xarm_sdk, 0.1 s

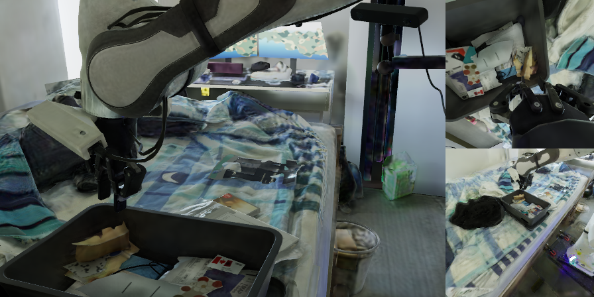R 621 -30 182, 17 -6 -98, 93 -31 18, 38. Camera 206 490 521, 35 -86 -36, -92 -38 0
arm.set_servo_cartesian([621.0, -29.8, 181.8, 169.6, 0.1, 71.7])
arm.set_gripper_position(370)

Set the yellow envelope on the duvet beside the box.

arm.set_servo_cartesian([624.5, -22.7, 171.1, 169.8, 0.0, 71.8])
arm.set_gripper_position(368)
